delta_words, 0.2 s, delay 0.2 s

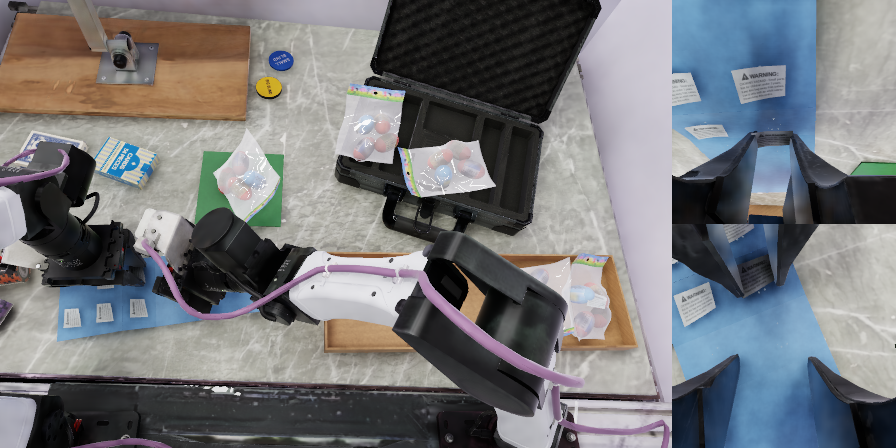R -170 687 209, -82 55 18, 22 0 98, 52. L -241 680 212, 6 100 -2, -3 2 100, 26. Camera 707, 8 91 41, 100 -9 0

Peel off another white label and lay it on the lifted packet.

R right 7 down 13 near 3 tipnear 1 tipright 3 close 1 L right 1 up 28 away 3 tipaway 1 tipright 1 close 6
